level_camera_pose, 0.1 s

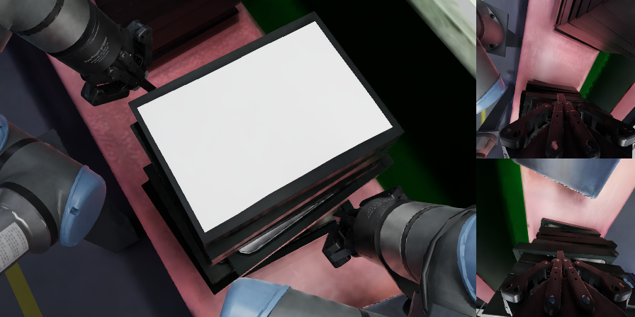R 141 594 114, -16 94 29, -77 6 -63, 0. L -137 567 306, 32 94 7, 60 -26 76, 0. Camera 831, 0 95 32, 100 0 0
R535649279484594529423506437000 L466642327532594507560474576000

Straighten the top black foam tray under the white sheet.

R534646279484594529421505439000 L469640328535594505564473572000
